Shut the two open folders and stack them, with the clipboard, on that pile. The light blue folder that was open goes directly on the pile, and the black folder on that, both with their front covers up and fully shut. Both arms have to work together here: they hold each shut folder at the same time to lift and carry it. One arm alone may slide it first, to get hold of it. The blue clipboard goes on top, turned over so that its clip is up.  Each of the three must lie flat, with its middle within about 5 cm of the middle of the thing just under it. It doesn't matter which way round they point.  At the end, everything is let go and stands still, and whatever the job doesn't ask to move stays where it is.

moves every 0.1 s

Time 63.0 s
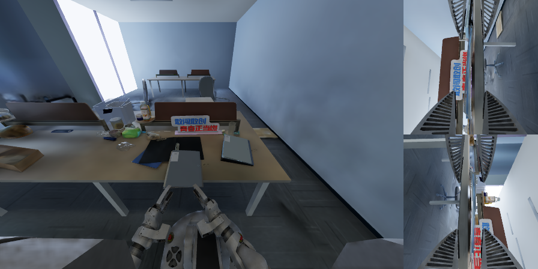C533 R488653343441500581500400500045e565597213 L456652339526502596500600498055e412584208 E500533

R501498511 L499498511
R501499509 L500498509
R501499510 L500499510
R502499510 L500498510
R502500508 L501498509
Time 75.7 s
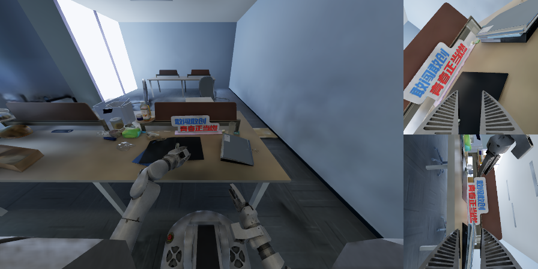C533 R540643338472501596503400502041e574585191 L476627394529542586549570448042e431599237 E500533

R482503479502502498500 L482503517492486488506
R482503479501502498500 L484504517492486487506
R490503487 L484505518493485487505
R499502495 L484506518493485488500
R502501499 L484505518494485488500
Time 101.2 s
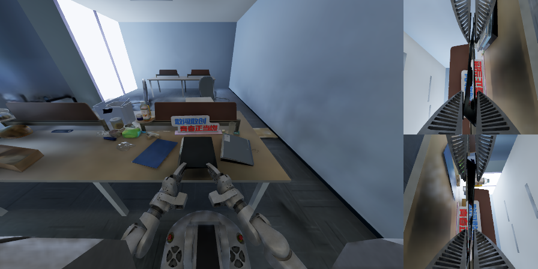C533 R509624362452499588502400500010e574595209 L478623359532503595497600498025e414586208 E500533

R530497509500502502490 L529493516501502502490
R531498510500503501491 L531494517500502502490
R529499509500503501491 L528495516
R529499509500502502491 L528495516501502502490
R531501510500502502491 L531497517501503502490
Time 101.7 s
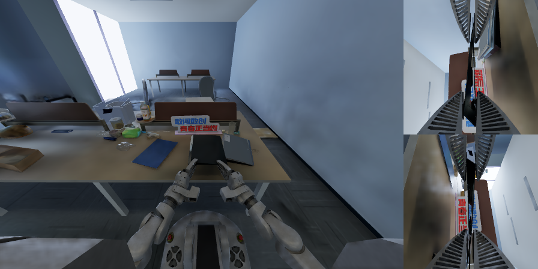C533 R525624368456498590505400501010e579595211 L494621365536504593494600498025e420591215 E500533

R527501509 L527497517
R527501509501502502491 L527497517500502502490
R530503510500503502491 L530497518500502502490
R526502509 L526497517500502502490
R526503510500502502490 L526498517500502502490
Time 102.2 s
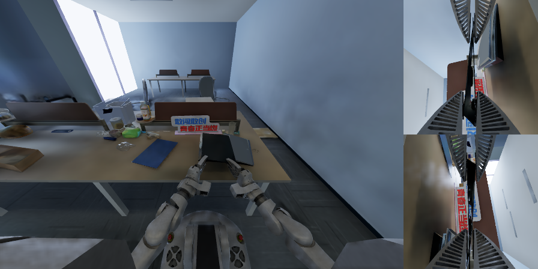C533 R538624372460498592508400501010e583595214 L507622371540506592492600498025e426596224 E500533

R530505510500502503490 L530499517501502503490
R527504509500502502490 L527499516
R526505510500502502491 L526500517500501502490
R529507511500502503491 L529502518500502503490
R525505509501502502491 L526500516500502503490
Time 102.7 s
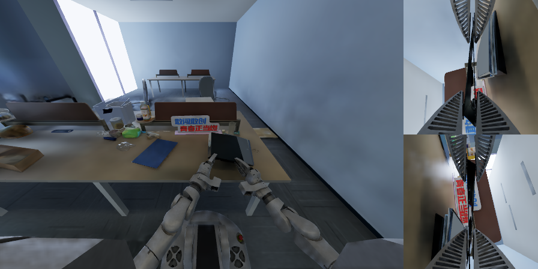C533 R553628377464497593512401502010e586595219 L522623377543508590487599498025e433599234 E500533

R525505510501502502491 L526500516500502502490
R529507511500502503490 L530502517500502503490
R526506510500502503490 L527501516501502502490
R526506510500502502490 L527501516501502502490
R529508510500503503490 L530503517500502503490
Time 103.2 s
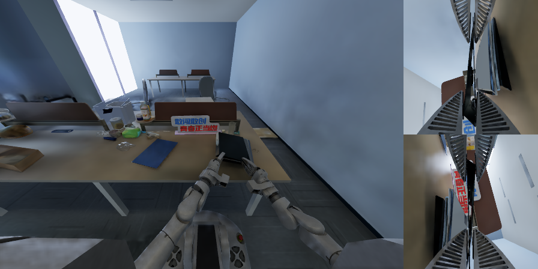C533 R568632382468496595517401501010e589596226 L538626384547510588483598497025e441601245 E500533

R521505508 L522501514
R518508507501501502491 L519503512501501502490
R520512507501501502491 L521508512501501502490
R517516507 L518512511
R511516505 L512513509501500501490
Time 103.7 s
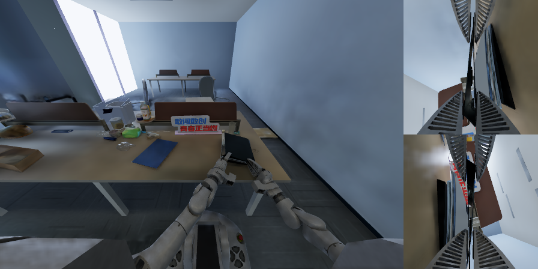C533 R578637385471494595520402500010e590597234 L547631388549512587480598498024e448600253 E500533

R505511502497500499514 L505508506
R500506501494500498513 L501503504
R502502489493500498511 L500501502
R505500479493500498500 L500502501
R505502475495500499500 L500505501501501500490
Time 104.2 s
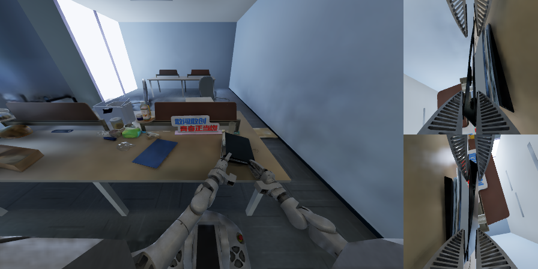C533 R581640382471504596517402510021e593595228 L549633389549511587480598499024e449600255 E500533

R503502478 L500506501
R503502482499500500500 L500506501502501500490
R503500486 L500505500
R501500491499500500500 L500503501
R500499497 L500505501501500500490
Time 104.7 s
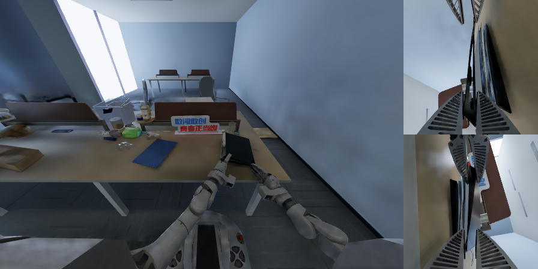C533 R582641375471507595517402512021e595592221 L548635389550508586480598502024e449599256 E500533

L500507501502500500490
L501507501502500500490
L501506501
L501504499498500501514
L500504498495500503508
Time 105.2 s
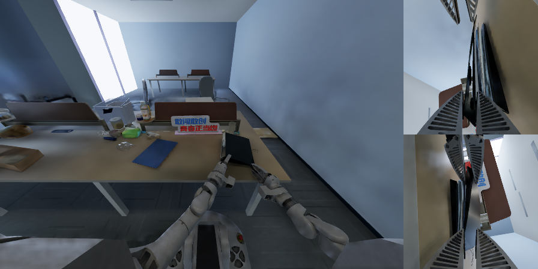C533 R582641375471507595517402512021e595592221 L548636389549507587480598504025e450599257 E500533

L500504496493500505517
L500506493492501506511
L501506494494501504508
L501507495497501502500
L502503498
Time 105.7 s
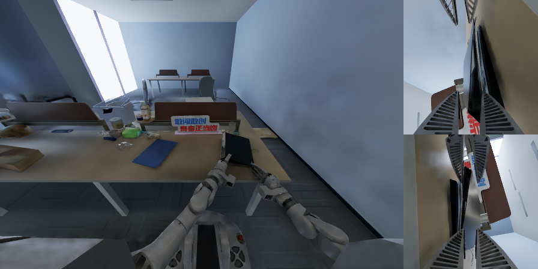C533 R582640375471507595517402512021e595592221 L548637388549517586475597495041e448600255 E500533

L502503498
L502503498
L502503498
L501502499
L501502499
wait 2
R502498487 L491500487
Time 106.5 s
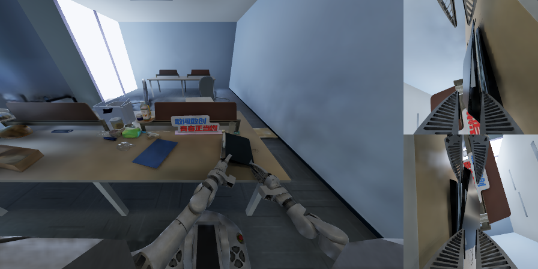C533 R582640374471507595517402512021e595592220 L548637387549518585475597495041e447600254 E500533

R505497474499501500500 L483500475
R505500479 L486502480
R508500480498500500505 L480499490
R515495479497500500505 L470493495
R512496480497500500500 L472493495
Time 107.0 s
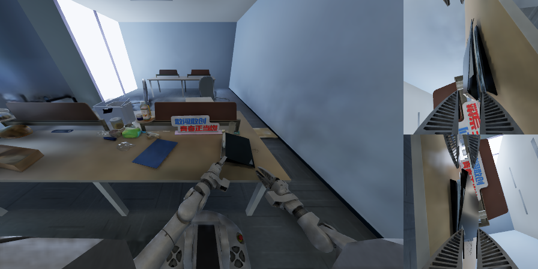C533 R587638365473509596518403514025e598587211 L537635381549518585474596495041e438600246 E500533

R508499481497500500500 L472495497
R511498481497500500500 L468494500
R512497479497500500500 L463493502499499500500
R506499485 L478496500
R506500485498500500505 L478499498499499499500
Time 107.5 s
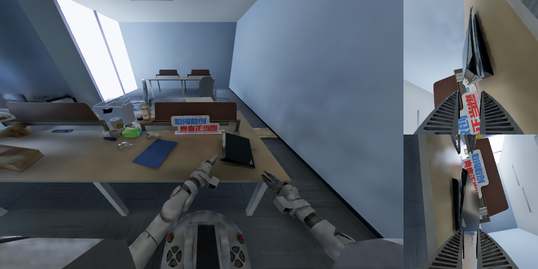C533 R592636357474512596518403517026e600582204 L523632381548518586474596494041e429598241 E500533

R510497483498500500505 L470500496498499499500
R512496480497500500500 L462500496498498499500
R506499486 L477501496
R505499486497499500500 L478504495498499500500
R509497484 L471503495497499499500
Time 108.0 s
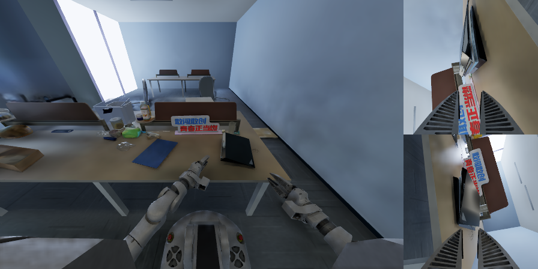C533 R597634350474515596518404520029e602577199 L510633380546520586475596491041e422596237 E500533

R511496480497500500500 L464504494497498499500
R507498485 L477504494
R506499485498500500506 L477504494498499499500
R510497483498500500506 L470502495497498499500
R512496480497500500500 L464503494497497499500
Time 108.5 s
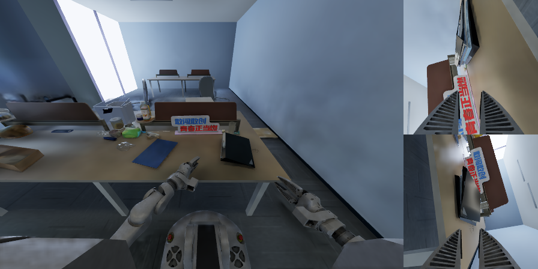C533 R604632342475518595518404523034e604571193 L493634378543524587477596485041e414592231 E500533

R506498486 L478503494
R506499486498500501500 L477504494498499499500
R510496483498500501500 L470502495498498499500
R512496480497500500500 L464503495497498499500
R507498486 L478502495
